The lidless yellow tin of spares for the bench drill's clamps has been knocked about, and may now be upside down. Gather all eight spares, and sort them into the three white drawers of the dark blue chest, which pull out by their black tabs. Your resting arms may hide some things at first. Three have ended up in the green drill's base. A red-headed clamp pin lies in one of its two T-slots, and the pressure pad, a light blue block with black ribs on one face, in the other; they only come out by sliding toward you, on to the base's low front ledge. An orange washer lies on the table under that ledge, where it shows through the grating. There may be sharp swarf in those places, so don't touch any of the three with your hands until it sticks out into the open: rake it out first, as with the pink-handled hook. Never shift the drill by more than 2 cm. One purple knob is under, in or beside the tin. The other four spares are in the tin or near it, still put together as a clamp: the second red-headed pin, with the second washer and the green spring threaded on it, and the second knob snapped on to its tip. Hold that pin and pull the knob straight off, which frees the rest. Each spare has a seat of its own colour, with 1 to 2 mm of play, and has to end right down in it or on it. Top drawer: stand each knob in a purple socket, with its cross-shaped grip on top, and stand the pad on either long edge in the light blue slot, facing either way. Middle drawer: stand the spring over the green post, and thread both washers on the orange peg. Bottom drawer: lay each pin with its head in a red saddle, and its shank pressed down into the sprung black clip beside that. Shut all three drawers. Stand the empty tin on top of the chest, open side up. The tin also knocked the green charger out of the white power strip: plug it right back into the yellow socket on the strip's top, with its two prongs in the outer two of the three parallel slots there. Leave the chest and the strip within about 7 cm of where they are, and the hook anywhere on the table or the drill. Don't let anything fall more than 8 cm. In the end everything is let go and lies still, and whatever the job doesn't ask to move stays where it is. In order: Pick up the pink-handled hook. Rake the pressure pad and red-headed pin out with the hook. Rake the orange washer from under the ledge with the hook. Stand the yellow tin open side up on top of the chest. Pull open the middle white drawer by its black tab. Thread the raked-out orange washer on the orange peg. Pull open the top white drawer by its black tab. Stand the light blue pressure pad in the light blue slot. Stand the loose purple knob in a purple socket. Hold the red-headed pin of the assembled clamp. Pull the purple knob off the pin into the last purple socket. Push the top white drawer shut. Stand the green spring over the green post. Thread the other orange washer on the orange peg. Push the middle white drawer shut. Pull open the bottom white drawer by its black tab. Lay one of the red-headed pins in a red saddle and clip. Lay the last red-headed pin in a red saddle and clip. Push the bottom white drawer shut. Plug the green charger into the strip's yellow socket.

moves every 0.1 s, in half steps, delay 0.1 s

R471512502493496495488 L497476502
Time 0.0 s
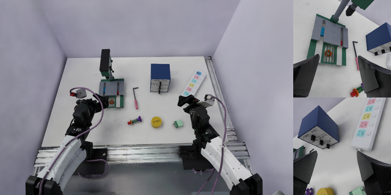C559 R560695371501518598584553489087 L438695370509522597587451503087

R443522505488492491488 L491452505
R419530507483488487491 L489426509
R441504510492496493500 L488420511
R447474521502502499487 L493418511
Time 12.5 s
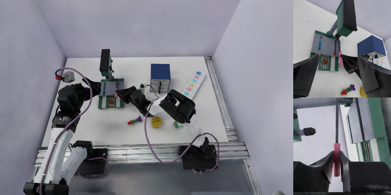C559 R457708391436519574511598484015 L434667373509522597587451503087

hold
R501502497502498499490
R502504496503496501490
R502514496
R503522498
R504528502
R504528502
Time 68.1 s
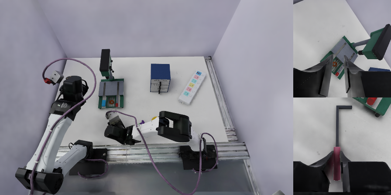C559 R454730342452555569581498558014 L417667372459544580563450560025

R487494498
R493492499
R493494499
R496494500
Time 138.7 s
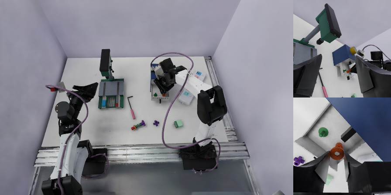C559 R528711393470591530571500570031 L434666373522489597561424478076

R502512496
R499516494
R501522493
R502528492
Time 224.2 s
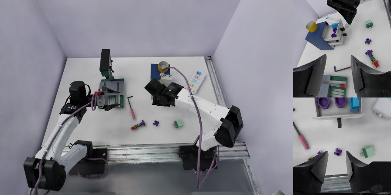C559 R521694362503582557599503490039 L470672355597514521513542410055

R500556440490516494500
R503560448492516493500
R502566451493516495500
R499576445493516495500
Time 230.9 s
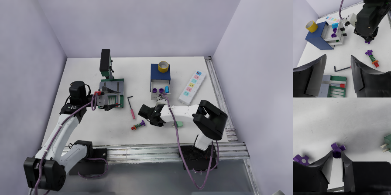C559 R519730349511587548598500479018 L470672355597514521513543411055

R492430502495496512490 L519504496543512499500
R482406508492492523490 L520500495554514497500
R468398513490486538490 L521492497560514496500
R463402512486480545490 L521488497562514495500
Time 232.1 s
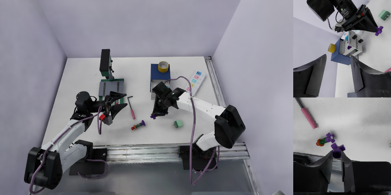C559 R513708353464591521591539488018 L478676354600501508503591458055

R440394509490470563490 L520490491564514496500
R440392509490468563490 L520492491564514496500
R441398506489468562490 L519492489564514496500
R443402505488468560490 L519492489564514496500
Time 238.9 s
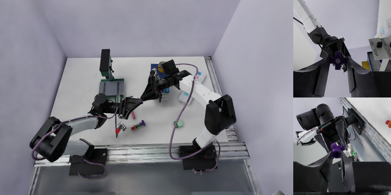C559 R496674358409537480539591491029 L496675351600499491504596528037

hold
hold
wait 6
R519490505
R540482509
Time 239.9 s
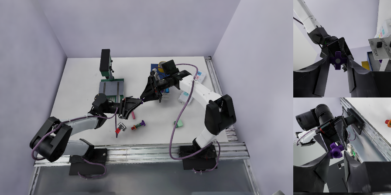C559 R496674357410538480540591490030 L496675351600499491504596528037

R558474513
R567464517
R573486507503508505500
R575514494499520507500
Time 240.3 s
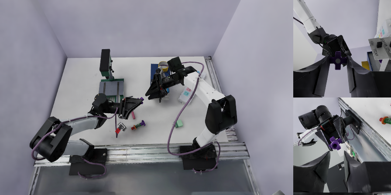C559 R505671361410540484542590490030 L496675351600499491504596528037

R565530488498522508500
R565536488500528509500 L505494509489496504490
R559532503505534509500 L509488520477492508490
R552534507502532508500 L511484524473490509490
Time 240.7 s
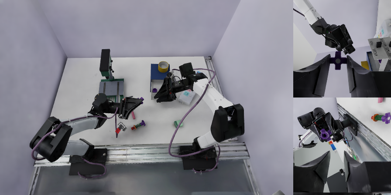C559 R516678359408540497540590483030 L497675352600500493502597526037

R557536511501536506500 L512482525466488510490
R560540516503538505500 L515494526459486512490
R556542514502534503500 L514502524459488512490
R537528513502524503500 L514504529455486514490
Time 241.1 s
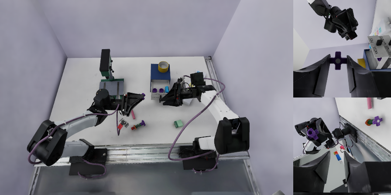C559 R526684358409538515534591475030 L499671357600503498497599514037

R514510513504510502500 L513506532449484515490
R502506512 L516506537444480516490
R502508508 L518508536441480518490
R501508506 L518516536439480519490
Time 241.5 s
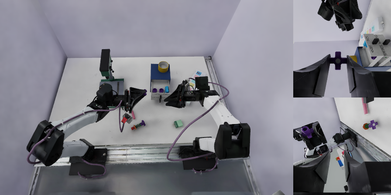C559 R527684359409537519532592476030 L501670362599509506491599494037

R503510505 L517526538437480520490
R502510503 L517532538436480521490
R502508503 L516536537435478519490
R502506503 L517534534436480518490
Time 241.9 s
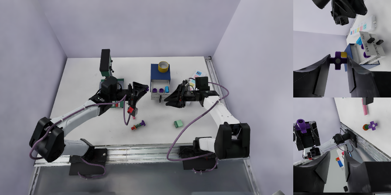C559 R527685360409537520532592476030 L504671369597520512485594468037

R501504502 L518532531436480518490
L518532531438480517490
L517530530438480517490
L516532528438480517490
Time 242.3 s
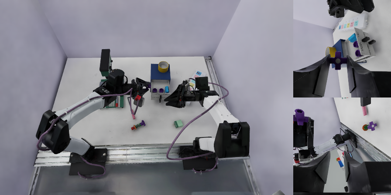C559 R528685360409537520532591475030 L507673375594531515483581444037

L515534526438480517490
L515536526438480517490
L512538525438478517490
L514540524438478517490
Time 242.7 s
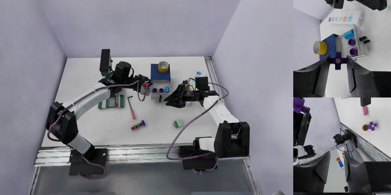C559 R528685360409537520532591475030 L510676381590542515484563424037

L513538523438478517490
L513540523438480517490
L514542520438480517490
L511546519438480517490
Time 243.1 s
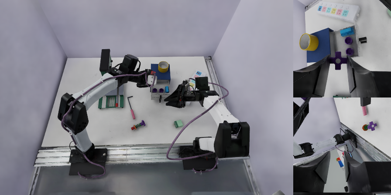C559 R528685360409537520532591475030 L513680388585552512488541410037

L512552516438480517490
L510556513440480516490
L506556510446482515490
L500548504454484512490
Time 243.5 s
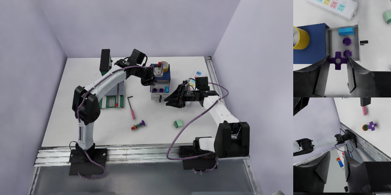C559 R528685360409537520532591475030 L517688392579561506494517402037

L500540496464488509490
L501530493472492504490
L501522490480494502490
L503514494486496499490
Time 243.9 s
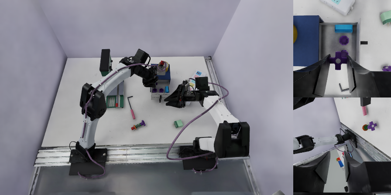C559 R528685360409537520532591475030 L517693392576565501498504400037

L504512495492498498490
L506514494494500497490
L508518493494502497490
L508524491494502497490
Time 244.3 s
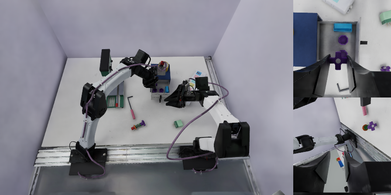C559 R528685360409537520532591475030 L517694392576565501498503400037

L508524491494502497490
L507524492494502497490
L506516494495500496490
L507512496
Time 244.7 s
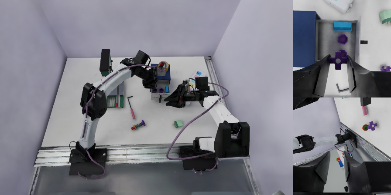C559 R528685360409537520532591475030 L517696391576565500498503400037

L506512494495500496490
L506508494
L506506494
L506502494
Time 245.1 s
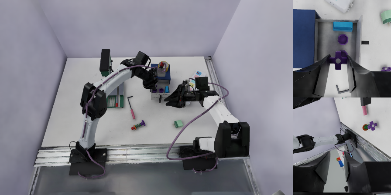C559 R528685360409537520532591475030 L517698391576566500499501400037

L505494497
L504494495
L503496494
L501498495
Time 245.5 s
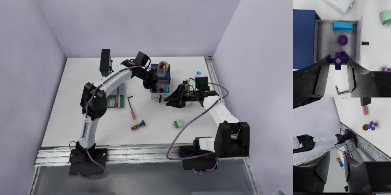C559 R528685360409537520532591475030 L518697391576564500499501400037

L501498497
hold
hold
hold
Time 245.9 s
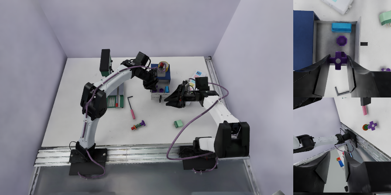C559 R528685360409537520532591475030 L518697391577564499499500400037

L501500495501502502490
L503502489
L505502488501504502490
L505502488
L505496493
L503496494
L501496495
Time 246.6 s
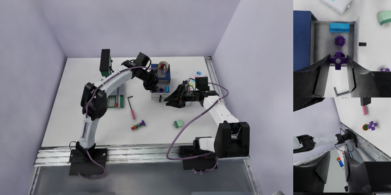C559 R528685360409537520532591475030 L518698390577564498498500400037

L501496497
L501496497
L499496498
L497496499
hold
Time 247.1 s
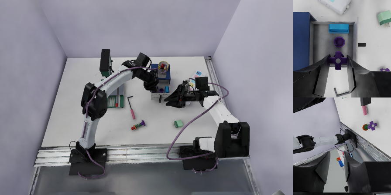C559 R528685360409537520532591475030 L519698390577564498497500400037

L497496499
hold
hold
L498496501
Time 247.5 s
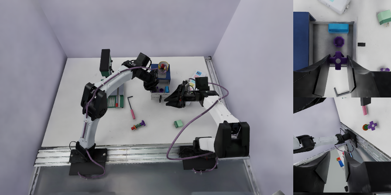C559 R528685360409537520532591475030 L518698389576565498497500400037

L498496501
L498496501
L499500503
L501504502
L501508502
L501512502
L501516502
L503518505
L504516507
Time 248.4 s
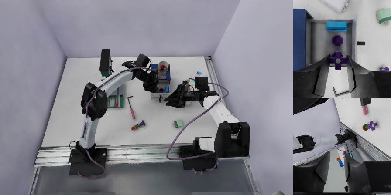C559 R528685360409537520532591475030 L518700389576565497497499400037

L504516507
L504516507
L503516505
L502516503
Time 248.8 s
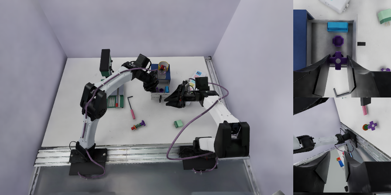C559 R528685360409537520532591475030 L518700389577564498497501400037

L502514503
L499512503
L501508502
L499508503
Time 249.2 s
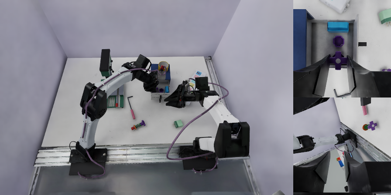C559 R528685360409537520532591475030 L518701389577564498497501400037

L501508502
L499508503
L501508502
L499506503
L501506502
L501506502
L501506502
L499506503
L499504503
L500502500
L500500500
hold
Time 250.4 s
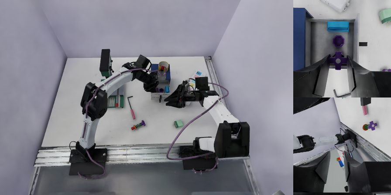C559 R528685360409537520532591475030 L518702389576564498497500400037

hold
L500498500500500500514
L498498501500500500506
L498498501500500500506
L500498500
hold
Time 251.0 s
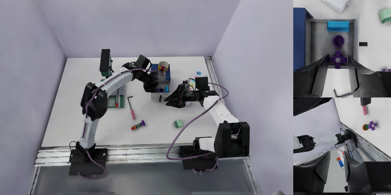C559 R528685360409537520532591475030 L518702389576565498497501400043

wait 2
L489478501
L477460504
L464436489499494503500
L455414473499492503500
L442412450499486505500
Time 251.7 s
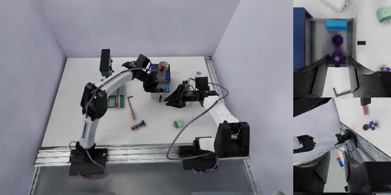C559 R528685360409537520532591475030 L517700388575566497497500400043

L435412431498482508500
L433428419495480512500
L435458415495476515500
L435486415491474517500
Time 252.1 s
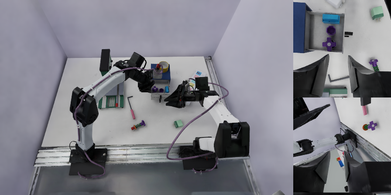C559 R528685360409537520532591475030 L508688380573568504504502400043

L438504411489474518500
L443508420493474516500
L444510426496474514500
L446514429500474512500
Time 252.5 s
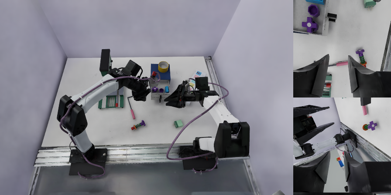C559 R528685360409537520532591475030 L499692365565576506514497401043

L449518435500474509500
L452524440502474508500
L455528445502474508500
L457536449502474508500
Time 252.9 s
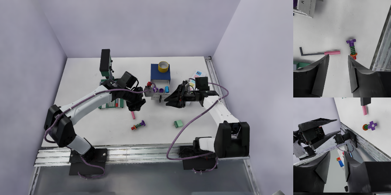C559 R528685360409537520532591475030 L491697353558580511523497403043

L460540449502474508500
L461544451501474506500
L464548456501476506500
L467552462503476505500
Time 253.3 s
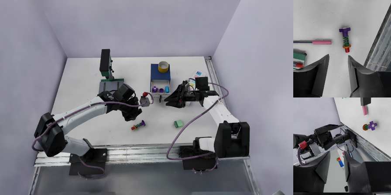C559 R528685360409537520532591475030 L484706343552584514531497405043

L472552467505478504500
L481536479505482501500
L489528488504484500500
L493522495505484497500
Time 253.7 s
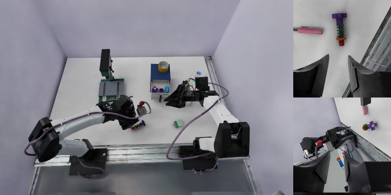C559 R528685360409537520532591475030 L480714337547587517536498407043

L493524492505486497500
L492524491503488498500
L494516494505490497500
L497510499504490495500
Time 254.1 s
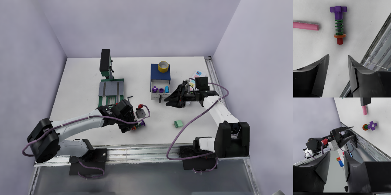C559 R528685360409537520532591475030 L478719335545587518540499408043

L496510498504492495500
L498508497502492496500
L498510497503492498500
L498508497503492498500
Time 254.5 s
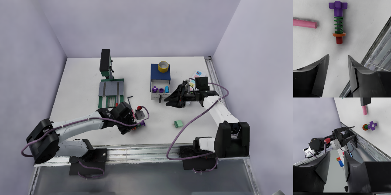C559 R528685360409537520532591475030 L477721334545587519541499409043

L499504498503494498500
L498500501503494498500
L502496503502494496500
L502496503502494496500
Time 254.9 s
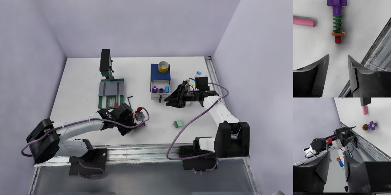C559 R528685360409537520532591475030 L477723334544588520542500409043

L501496502502496496500
L499496503502496496500
L498496501
hold
